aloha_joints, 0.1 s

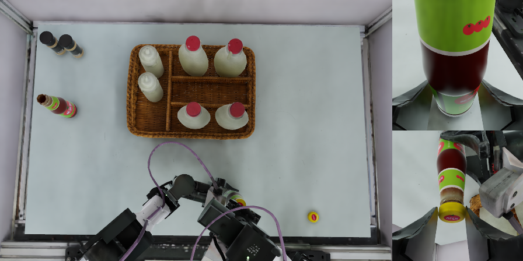R joints 54 89 89 -90 0 -97, 186 -109 197, 1 1 -100, 49 87 2, 32. L joints -48 123 46 64 55 8, 192 -113 47, -24 -96 -12, -97 24 4, 54. Camera 302 1 1008, 11 0 -99, 1 -100 0
[-0.839, 2.139, 0.798, 1.109, 0.968, 0.145, 0.63, 0.948, 1.551, 1.554, -1.567, -0.007, -1.692, 0.38]

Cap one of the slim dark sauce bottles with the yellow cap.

[-0.839, 2.139, 0.798, 1.108, 0.968, 0.146, 0.42, 0.941, 1.618, 1.585, -1.559, -0.012, -1.300, 0.34]
